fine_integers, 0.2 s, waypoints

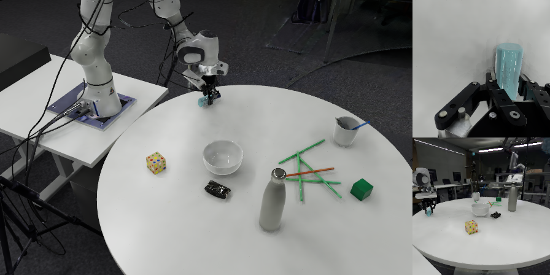R 397 256 15, 1 0 -100, -87 49 0, 33. Camera 1007 -979 1017, -34 67 -67, 89 45 0
39714,25622,1535,-15861,27054,-22,3296

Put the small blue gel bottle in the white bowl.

39558,25547,1527,-15873,27068,-16,0
